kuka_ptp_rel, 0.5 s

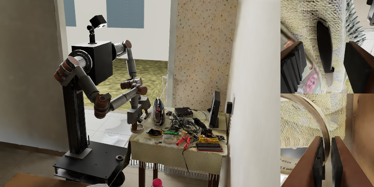R joints -40 55 36 -101 60 103 65, 391 -275 81, -1 -1 -100, -2 -100 1, 7. L joints -118 -114 160 -73 -5 119 10, 350 44 45, 21 31 -93, -98 8 -20, 39. Camera 933 -1683 876, -32 88 -34, 94 34 0

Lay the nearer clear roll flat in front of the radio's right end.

R: GRIP(0.0)
L: PTP_REL {A1 1.45, A2 -0.14, A3 -1.54, A4 0.17, A5 2.86, A6 -0.35, A7 1.97}
L: GRIP(38.0)
